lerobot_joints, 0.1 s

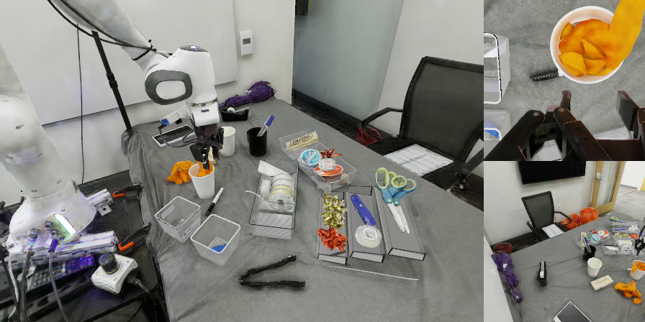R joints 13 3 -20 -148 2 150 47, 441 -53 155, -1 1 -100, 84 55 0, 52. Camera 256 -729 628, 33 75 -57, 90 -44 -7
{"j1.pos": 12.7, "j2.pos": 2.8, "j3.pos": -19.6, "j4.pos": -147.9, "j5.pos": 1.8, "j6.pos": 150.4, "j7.pos": 47.1, "grip.pos": 59}

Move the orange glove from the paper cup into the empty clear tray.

{"j1.pos": 15.4, "j2.pos": -0.8, "j3.pos": -17.7, "j4.pos": -149.3, "j5.pos": -0.4, "j6.pos": 148.6, "j7.pos": 62.1, "grip.pos": 59}
